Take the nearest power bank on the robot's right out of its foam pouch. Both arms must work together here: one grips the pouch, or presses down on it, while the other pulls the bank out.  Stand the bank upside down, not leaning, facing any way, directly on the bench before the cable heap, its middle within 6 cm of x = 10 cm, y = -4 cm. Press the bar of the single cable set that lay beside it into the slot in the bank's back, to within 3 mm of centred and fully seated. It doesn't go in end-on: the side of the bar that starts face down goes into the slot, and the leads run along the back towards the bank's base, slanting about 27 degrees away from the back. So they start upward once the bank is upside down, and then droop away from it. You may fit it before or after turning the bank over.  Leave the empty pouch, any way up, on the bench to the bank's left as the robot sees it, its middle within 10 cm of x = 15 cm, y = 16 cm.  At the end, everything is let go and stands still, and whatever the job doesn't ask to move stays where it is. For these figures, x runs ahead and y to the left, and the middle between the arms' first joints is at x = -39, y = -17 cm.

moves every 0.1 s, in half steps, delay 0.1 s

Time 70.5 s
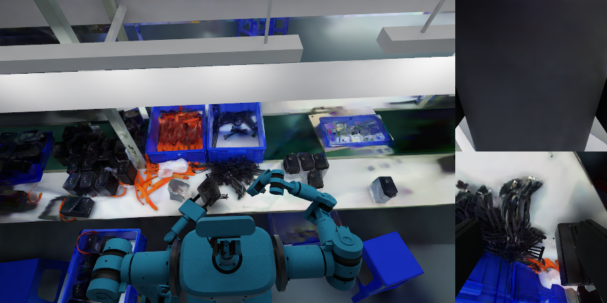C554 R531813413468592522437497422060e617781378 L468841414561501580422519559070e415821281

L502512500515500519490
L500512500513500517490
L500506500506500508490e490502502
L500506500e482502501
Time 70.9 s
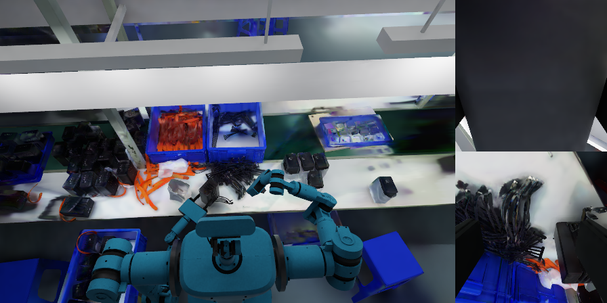C554 R531813413468592522437497422060e617781378 L468843414560501580420502560070e415821282

L502506498
L500508500502500502490
L500508500
L500508500
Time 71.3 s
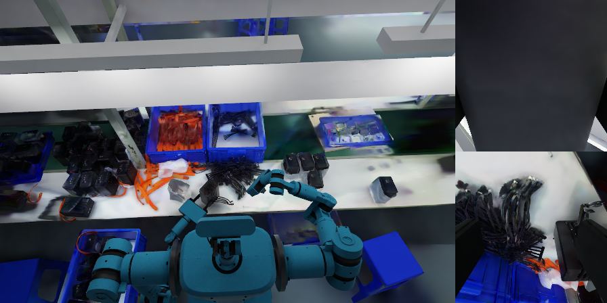C554 R531813413468592522437497422060e617781378 L468845414561501580420501561070e414821282

L500506500e484502503
L500504500e480502503
L502504498502500502490
L500506500
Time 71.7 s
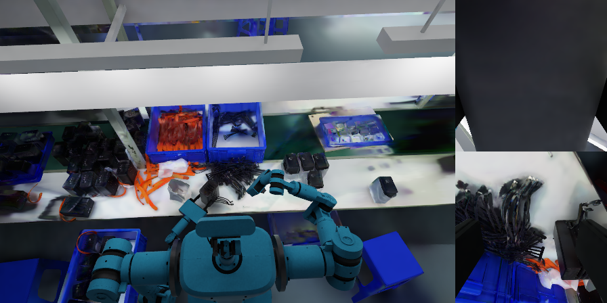C554 R531813413468592522437497422060e617781378 L468845414560501580420500560070e412822282

L500506500
L500506498e486502503
L500508498e484502503
L502508498
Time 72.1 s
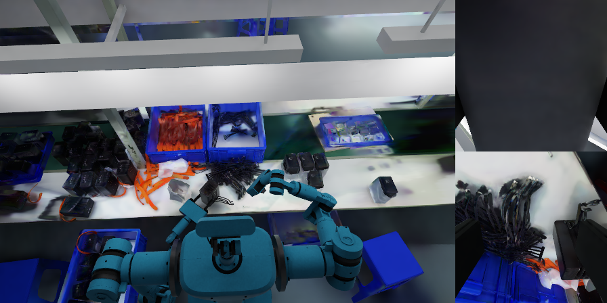C554 R531813413468592522437497422060e617781378 L468846415560500580420500560070e412822283

L500506500502502502490
L500506500
L500508500
L500508498
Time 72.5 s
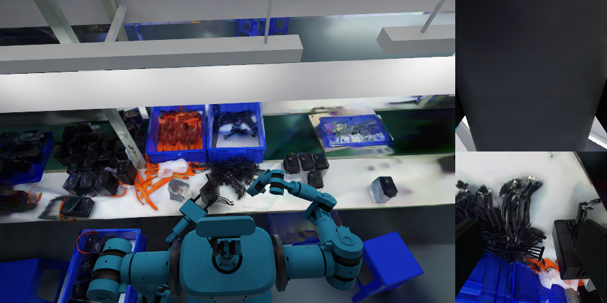C554 R531813413468592522437497422060e617781378 L468846415561499579421500561070e411822284

L498506498
L498504500
hold
L500504498
L500504498
hold
L498502500500500504514
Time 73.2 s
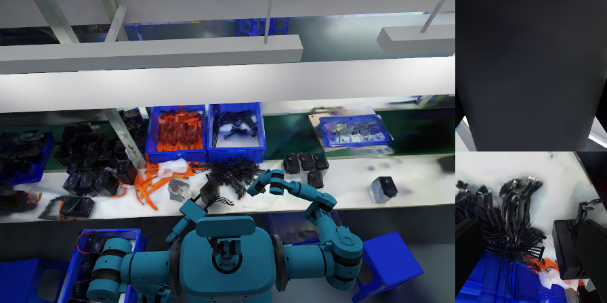C554 R531813413468592522437497422060e617781378 L468846415561498579421500561070e411822284

hold
hold
hold
hold
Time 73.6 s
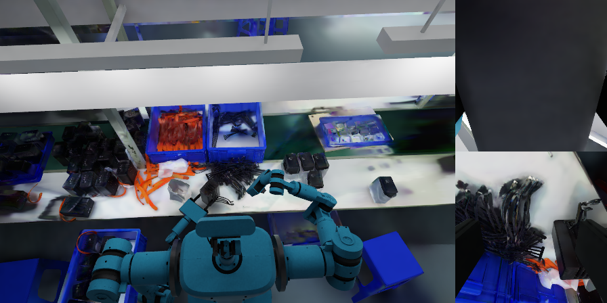C554 R531813413468592522437497422060e617781378 L468846415561500579421498561073e410822284

hold
L494498492
L487496481
L483496477
L485496479
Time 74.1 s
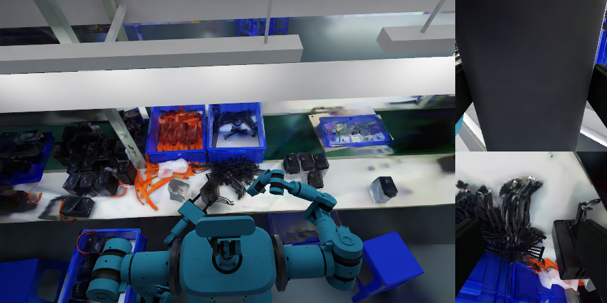C554 R531813413468592522437497422060e617781378 L466846413561500579421498561073e409822282

L489496485
L491490488
L489482485
L489480483
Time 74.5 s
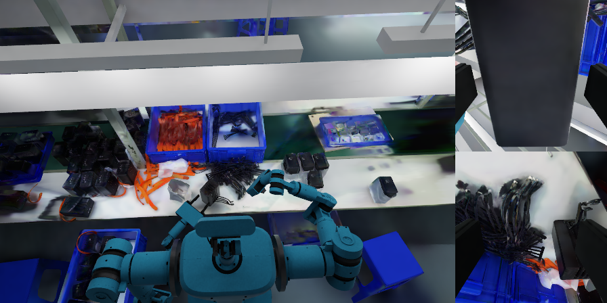C554 R531813413468592522437497422060e617781378 L463844409561500579421498561073e406821278

L491486486
L494482490
L494476494
L496474494
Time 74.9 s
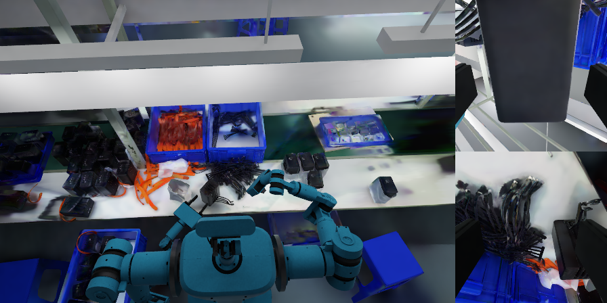C554 R531813413468592522437497422060e617781378 L462840407561500579421498561073e404821275

L498480496
L500492498
hold
hold
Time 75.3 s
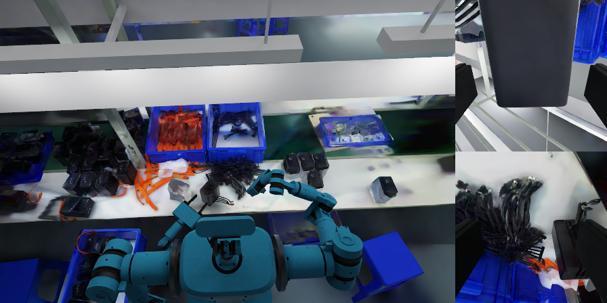C554 R531813413468592522437497422060e617781378 L461836406561500579421498561073e401821273

hold
hold
hold
hold
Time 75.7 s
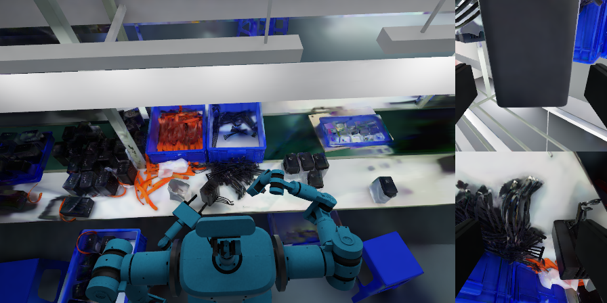C554 R531813413468592522437497422060e617781378 L461836406561500579421498561073e401821273

hold
hold
hold
hold
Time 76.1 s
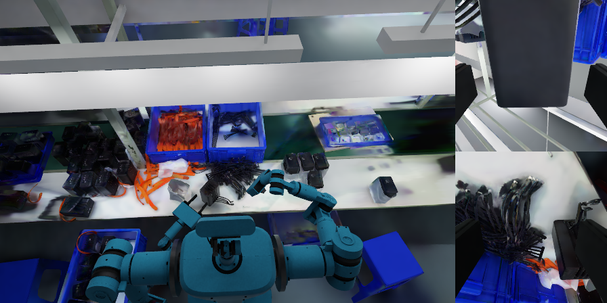C554 R531813413468592522437497422060e617781378 L461837406561500579421498561073e401821273

hold
hold
hold
hold
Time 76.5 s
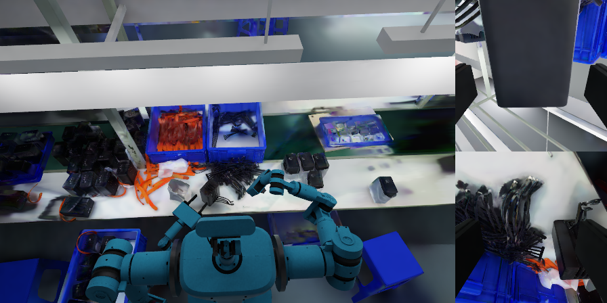C554 R531813413468592522437497422060e617781378 L461837406561500579421498561073e401821273

done
